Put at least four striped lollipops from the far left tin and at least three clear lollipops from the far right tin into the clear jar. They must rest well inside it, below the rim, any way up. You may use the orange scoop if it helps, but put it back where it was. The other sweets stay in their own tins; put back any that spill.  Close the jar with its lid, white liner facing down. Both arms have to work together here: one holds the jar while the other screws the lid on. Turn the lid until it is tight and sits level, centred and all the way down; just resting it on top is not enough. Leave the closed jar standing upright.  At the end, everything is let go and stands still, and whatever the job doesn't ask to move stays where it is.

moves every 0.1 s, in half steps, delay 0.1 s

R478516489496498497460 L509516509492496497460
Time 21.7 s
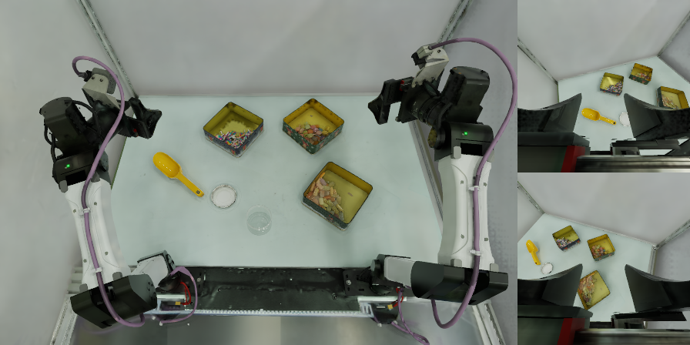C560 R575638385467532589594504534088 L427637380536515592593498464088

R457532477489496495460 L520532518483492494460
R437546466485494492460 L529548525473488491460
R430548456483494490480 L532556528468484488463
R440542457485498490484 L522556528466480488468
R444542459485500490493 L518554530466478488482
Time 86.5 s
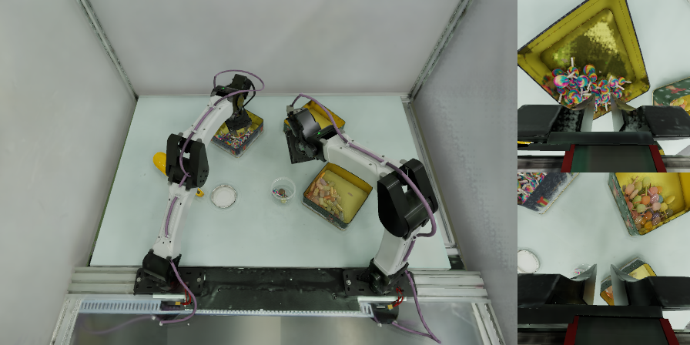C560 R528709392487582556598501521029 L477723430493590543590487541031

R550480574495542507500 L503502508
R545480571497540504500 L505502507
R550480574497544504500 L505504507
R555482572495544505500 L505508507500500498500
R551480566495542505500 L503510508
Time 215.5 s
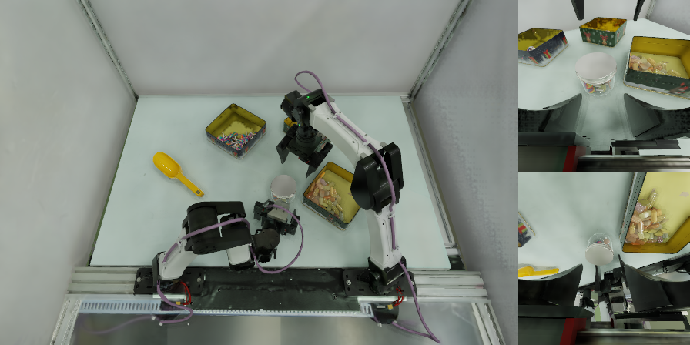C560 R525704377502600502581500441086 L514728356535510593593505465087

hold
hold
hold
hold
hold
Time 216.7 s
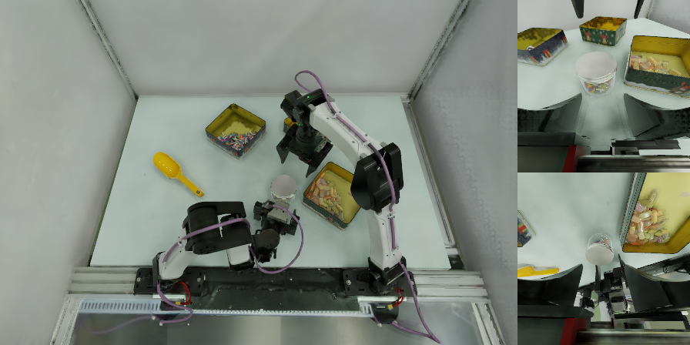C560 R525704377501600502581500441086 L514728356535510593593505465087

done
